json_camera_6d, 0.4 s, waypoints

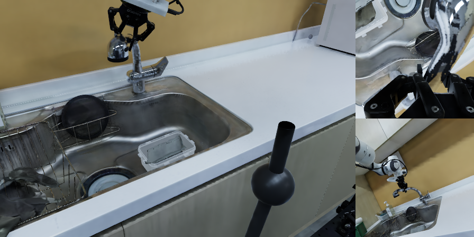R -160 -222 833, -37 76 53, -93 -27 -26, 36. Camera 759, 0 -85 -53
{"arm": {"position": [-0.160, -0.222, 0.833], "rotation": [0.056, 0.592, -0.804, -0.926, -0.270, -0.263], "gripper": 0.036}}

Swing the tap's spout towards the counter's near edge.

{"arm": {"position": [-0.073, -0.223, 0.846], "rotation": [0.550, 0.488, -0.678, -0.818, 0.151, -0.555], "gripper": 0.036}}
